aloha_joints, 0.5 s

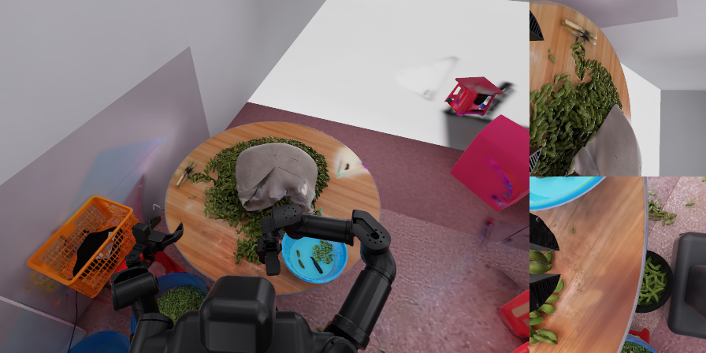R joints 76 -144 -74 -111 3 -24 76, 355 -61 119, 0 0 -100, -13 99 0, 24. L joints -2 11 28 -148 -1 70 -45, 475 332 228, 93 -25 -25, -26 -96 -1, 94. Camera -78 -67 1147, 65 2 -76, 2 -100 -1
[-0.031, 0.189, 0.495, -2.581, -0.019, 1.227, -0.790, 1.00, 1.326, -2.515, -1.287, -1.933, 0.058, -0.420, 1.326, 0.25]

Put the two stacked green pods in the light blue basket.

[-0.031, 0.189, 0.495, -2.581, -0.019, 1.227, -0.790, 1.00, 1.266, -2.112, -1.239, -1.981, 0.145, -0.770, 1.316, 0.22]
